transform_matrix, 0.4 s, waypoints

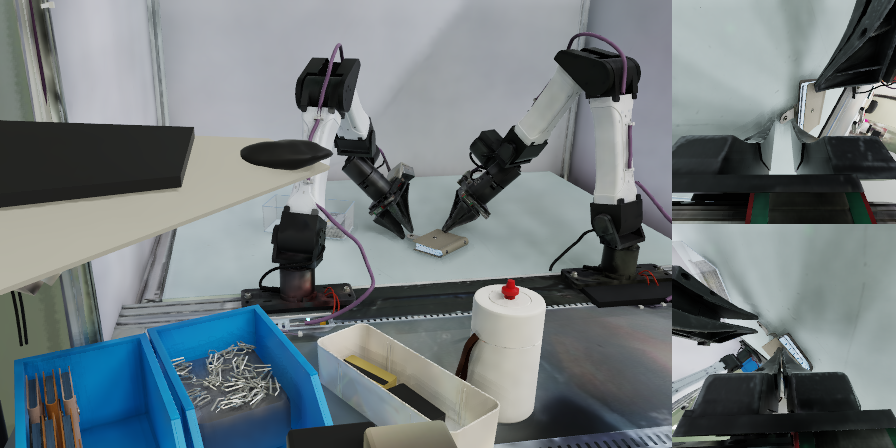R 268 -54 32, 17 68 -71, -18 -69 -70, 0. L 286 36 24, -20 -69 -69, -55 -51 66, 22. Camera -1033 393 534, 93 -14 -35, -15 -99 0
right matrix: 0.969 -0.184 0.166 0.268 -0.247 -0.686 0.685 -0.054 -0.013 -0.704 -0.710 0.032; gripper: 0.000
left matrix: 0.810 -0.553 -0.197 0.286 -0.513 -0.505 -0.694 0.036 0.284 0.663 -0.693 0.024; gripper: 0.022

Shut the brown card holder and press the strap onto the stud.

right matrix: 0.964 -0.213 0.157 0.262 -0.264 -0.721 0.641 -0.063 -0.023 -0.660 -0.751 0.017
left matrix: 0.807 -0.552 -0.210 0.284 -0.520 -0.496 -0.696 0.034 0.280 0.671 -0.687 0.024
